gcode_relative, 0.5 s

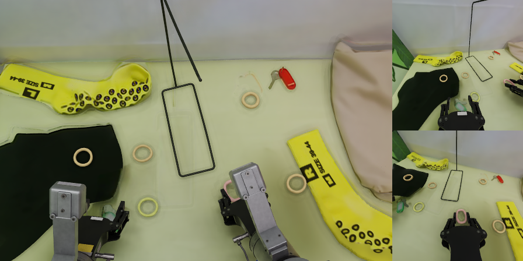R 373 -66 36, 71 29 -65, 38 -93 0, 31. L 333 172 73, 76 -7 -64, -10 -100 0, 57. Camera 154 -5 851, 39 2 -92, 1 -100 -1

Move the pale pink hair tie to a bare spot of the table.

T1 G91 G1 X5.0 Y1.0 Z-12.4 A0.0 B0.0 C0.0 S31.3
T2 G91 G1 X0.0 Y0.0 Z0.0 A0.0 B0.0 C0.0 S56.1
